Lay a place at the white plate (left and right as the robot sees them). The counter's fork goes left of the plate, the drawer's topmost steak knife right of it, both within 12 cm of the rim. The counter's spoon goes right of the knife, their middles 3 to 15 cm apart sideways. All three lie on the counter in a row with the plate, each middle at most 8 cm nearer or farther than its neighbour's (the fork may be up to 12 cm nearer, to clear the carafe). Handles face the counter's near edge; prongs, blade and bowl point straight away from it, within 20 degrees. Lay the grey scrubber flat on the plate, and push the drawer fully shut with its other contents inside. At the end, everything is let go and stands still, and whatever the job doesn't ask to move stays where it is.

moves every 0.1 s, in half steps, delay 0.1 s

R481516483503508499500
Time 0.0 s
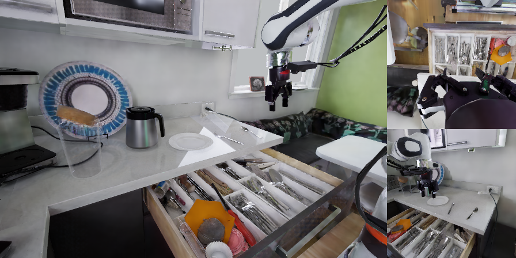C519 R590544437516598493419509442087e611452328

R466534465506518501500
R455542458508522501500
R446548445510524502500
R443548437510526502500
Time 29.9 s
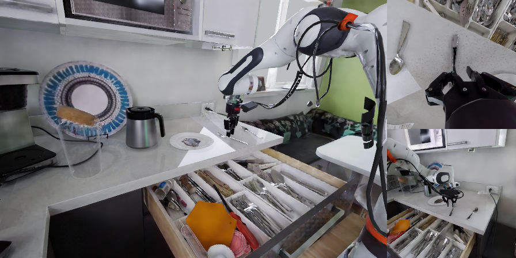C519 R554592485501600500442500419039e589480380

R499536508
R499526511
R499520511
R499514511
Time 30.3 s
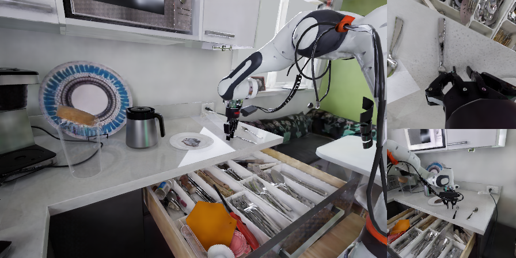C519 R554595485501600500443500418039e589481381

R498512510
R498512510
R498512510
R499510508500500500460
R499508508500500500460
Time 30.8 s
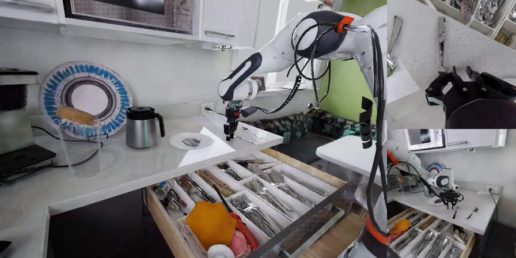C519 R554596485501600500443500418038e589482381

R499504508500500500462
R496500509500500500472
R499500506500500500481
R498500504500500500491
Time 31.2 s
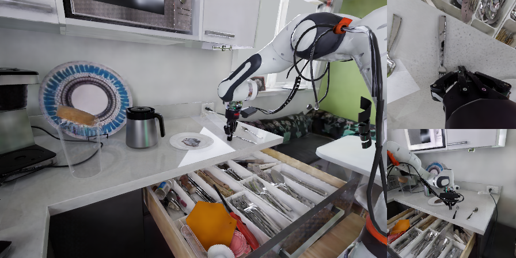C519 R553597486500600500443500418004e589482382

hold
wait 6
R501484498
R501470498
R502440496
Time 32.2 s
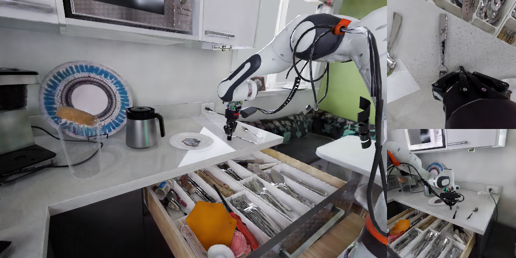C519 R553597487500600501443501418000e589482382

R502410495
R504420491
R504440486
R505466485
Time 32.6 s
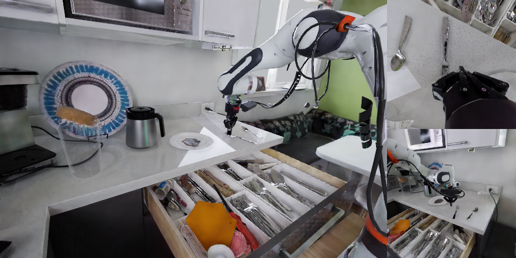C519 R553588488500600501443501418000e589481381

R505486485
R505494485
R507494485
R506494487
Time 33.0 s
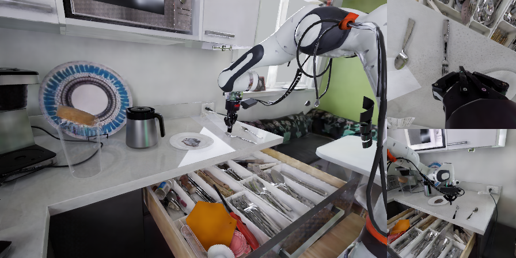C519 R553586488500600501443501418000e590480380

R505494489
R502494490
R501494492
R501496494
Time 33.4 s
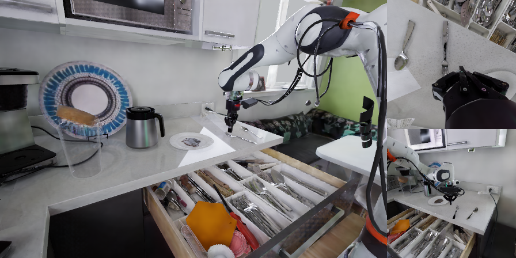C519 R553585487500600500443500418000e590479380

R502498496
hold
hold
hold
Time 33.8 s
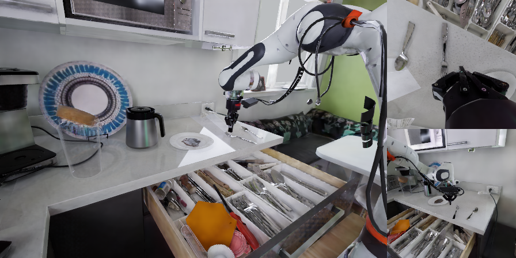C519 R553585486500600500443500418000e590478379

hold
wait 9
R527504508500502500540
R558508513500504500540
R560508514500504500538
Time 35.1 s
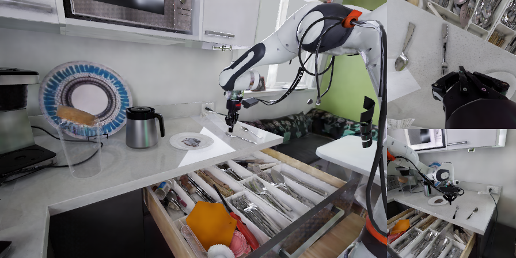C519 R555585486501600500442500418006e591478379

R575512514500502500529
R582516513500500500520
R568514511502498501511
R551532508
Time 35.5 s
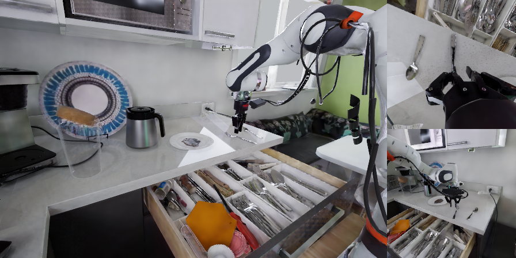C519 R566586489501600499439500421039e594478380

R532550506
R514554502
R505554502
R500544504
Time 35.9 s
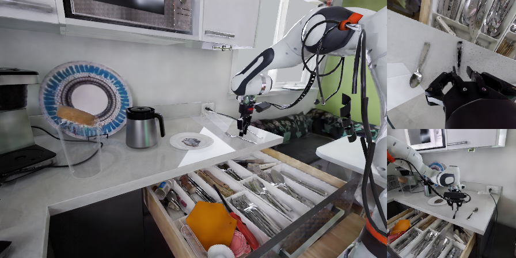C519 R572591489501600499439500421040e596479381

R499536506
R499524506
R499518506
R499514506
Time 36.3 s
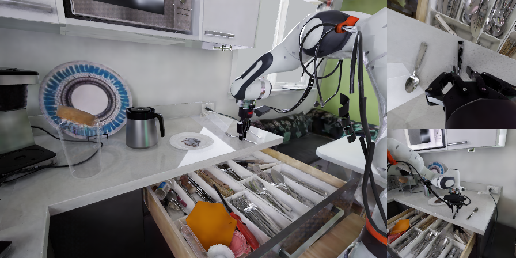C519 R572595489501600499439500421040e596480383

R499510506
R499510506
R499510506
R499510506502496501460
R500510504502498501460
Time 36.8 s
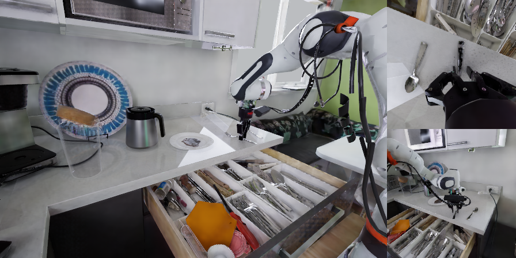C519 R572596489501600500440500420039e596481383

R500508504500500500462
R499504502499500502472
R500500500500500500500
R500500500500500500508
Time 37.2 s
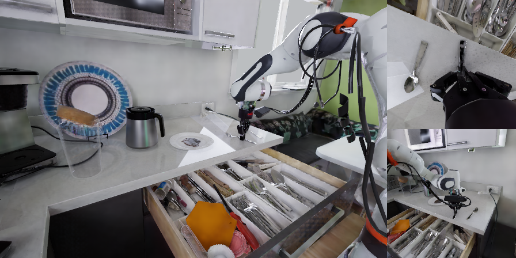C519 R572597490501600500440501420011e595481383

R500500500500500500508
R500500500500500500508
hold
hold
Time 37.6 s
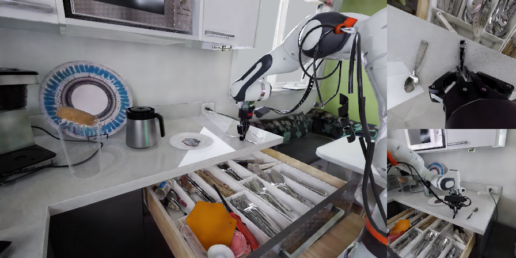C519 R572597490501600500440501420019e595481383

hold
R500498500
R500494500
R500494500
R500494500
R500494500499500502481
R500494500499500502481
R500496500499500502483
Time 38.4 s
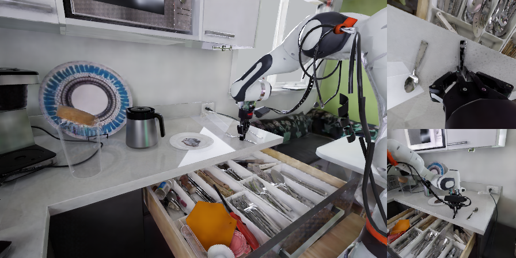C519 R572597490501600500440501420014e596481383

R500496500499500502489
R498496499499500502489
R496496498499500502489
R496496498
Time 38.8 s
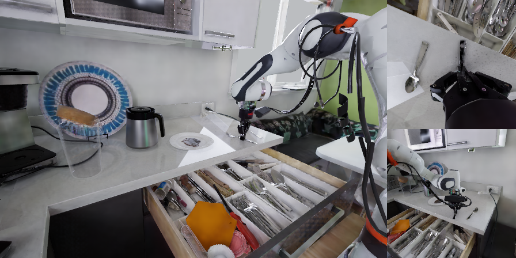C519 R572597490501600500441501420011e596481383

R495496498
R496496498
R496496498
R498482499
R499470497
R499440497
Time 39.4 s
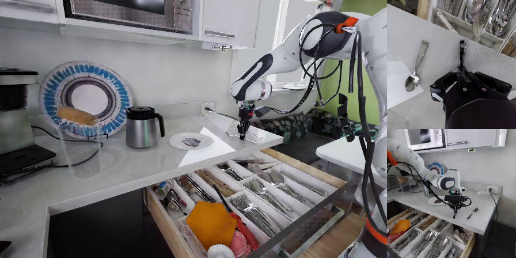C519 R572596490500600501441501420011e596480383

R500416496
R500430496
R501454494
R501482494
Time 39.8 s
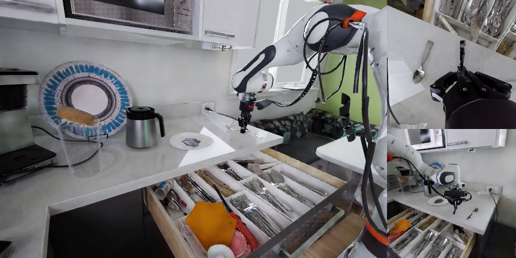C519 R572585490500600501441501420011e597477380

R502502495
R502510495
R502510495
R502508496
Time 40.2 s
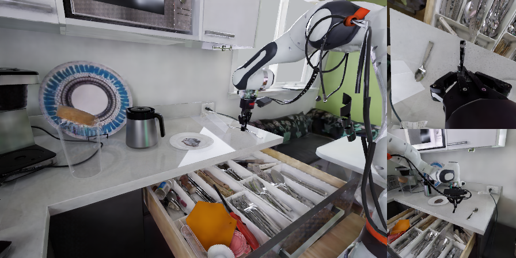C519 R572584490500600501441501420011e597476379

R500508500
R500506500
hold
hold
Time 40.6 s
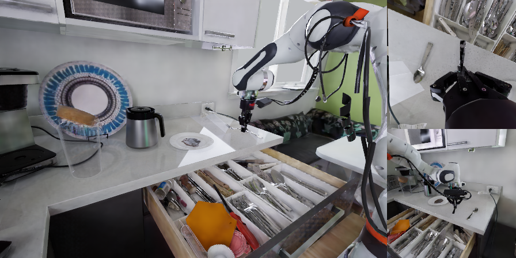C519 R572585489500600500441500420011e597477379

hold
R498498504
R498498504
R498498504
R498498504
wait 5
R477500483498504499490
R451498467498506499490
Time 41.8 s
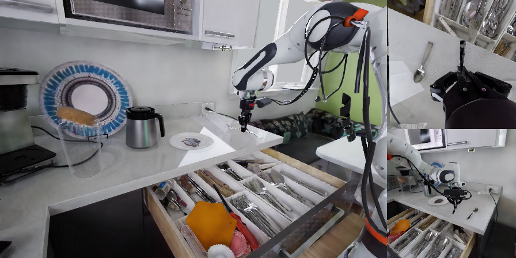C519 R572584489500600500441500420011e597477379

R437498456501508498490
R425496442501510498490
R423494432502512496490
R427490425502512496490
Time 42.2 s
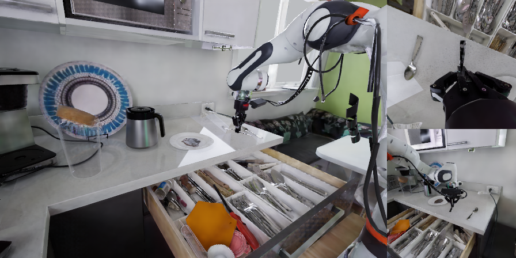C519 R562585486499600499439498421011e594477379

R449488437503510497490
R451488438503510497490
R451488438504512495490
R442490434506512496490
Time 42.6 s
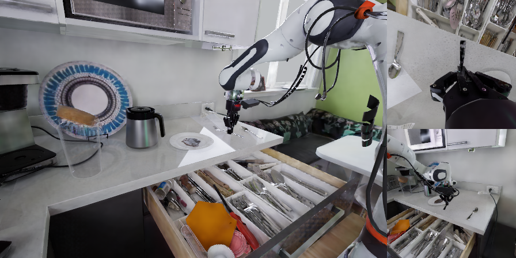C519 R551584478499600497436497423011e591475375

R454492442506510496490
R450492440506510496490
R450492440506510496490
R443492437509512495490
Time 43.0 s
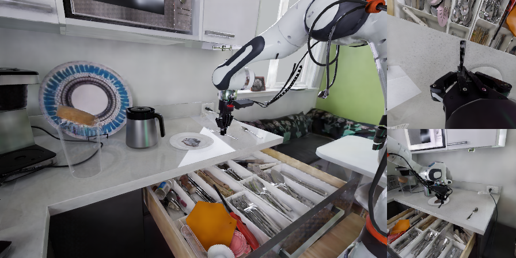C519 R540584471499600496433496426011e589473372

R457492445509510495490
R455492444509510495490
R453492444509510495490
R448492441509510495490
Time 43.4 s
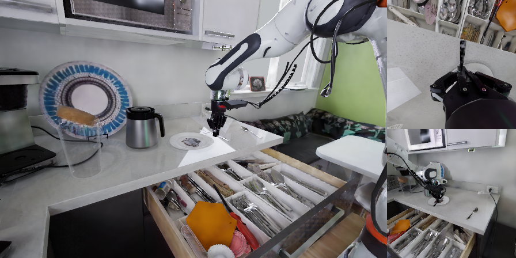C519 R530583464498600496430496428011e586472370

R461492450509508495490
R458492448509508495490
R454492446509510495490
R448492441509510495490
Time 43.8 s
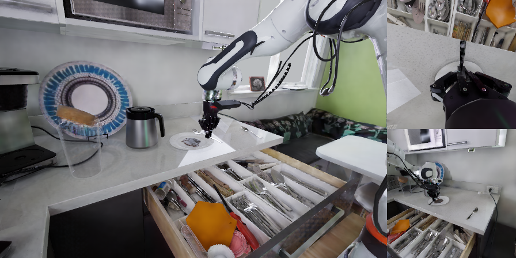C519 R520583457498600496428496431011e583471367

R459494450509508495490
R457494450510508493490
R455494449510510493490
R448492446509512495490
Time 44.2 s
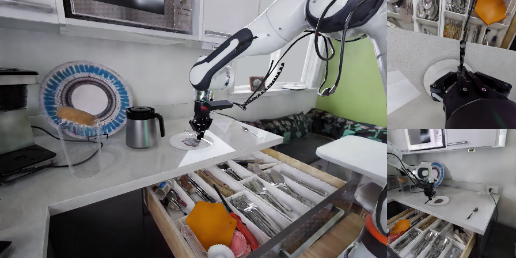C519 R510583449498600496426496433011e581471365

R459492455509510495490
R455492453509508495490
R452490456509510495490
R441490451509510495490
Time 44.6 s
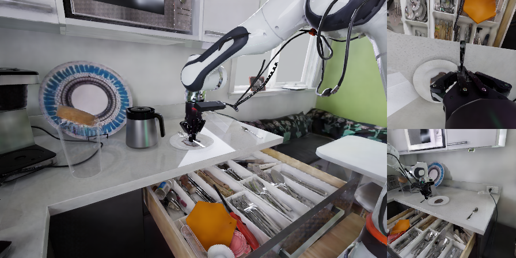C519 R500582441499600496423497436011e578471363

R454490461509508495490
R448502465509510495490
R443516470507512494490
R438526472507512494490
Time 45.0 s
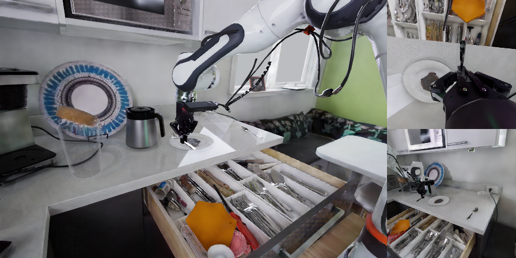C519 R492581434499600497421497439011e575471361

R449526481507510494490
R462538496507508494490
R477544512506508496490
R485546519506508496490
